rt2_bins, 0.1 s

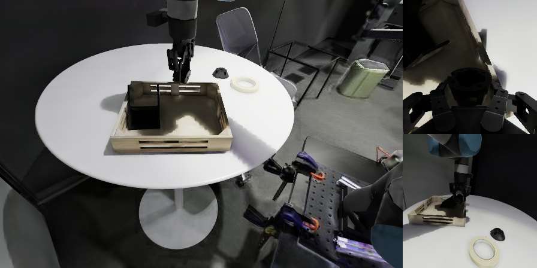R 637 -42 110, 0 0 -100, 15 -99 0, 56. Camera 322 431 388, 32 -65 -69, -87 -49 7

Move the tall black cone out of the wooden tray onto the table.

0 143 117 123 128 128 141 207
